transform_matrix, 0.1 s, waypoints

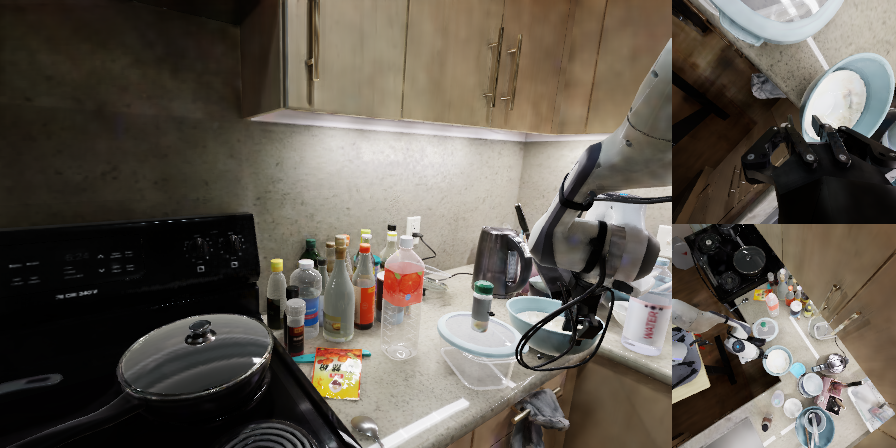R 563 -321 99, 19 -17 -97, 76 -60 25, 39. Camera 172 475 490, 89 -42 -20, -42 -91 2
matrix: 0.620 0.760 0.192 0.563 0.784 -0.598 -0.167 -0.321 -0.012 0.254 -0.967 0.099; gripper: 0.039

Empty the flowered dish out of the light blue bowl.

matrix: 0.604 0.771 0.203 0.569 0.797 -0.584 -0.153 -0.323 0.000 0.254 -0.967 0.089
